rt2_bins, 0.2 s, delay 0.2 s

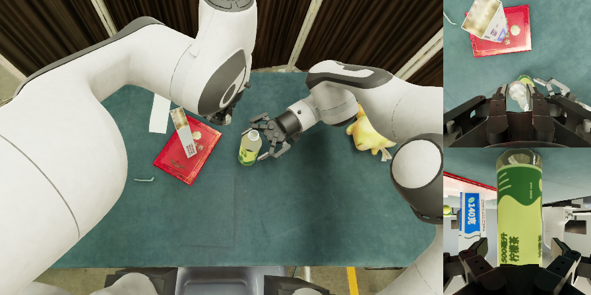R 461 -62 113, -55 81 -19, -83 -56 1, 85. L 468 23 291, 0 -1 -100, 85 -52 0, 26. Camera 161 11 864, 36 2 -93, 8 -100 1

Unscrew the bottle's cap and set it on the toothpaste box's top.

0 133 121 130 128 128 128 1 131 154 128 128 128 128 255
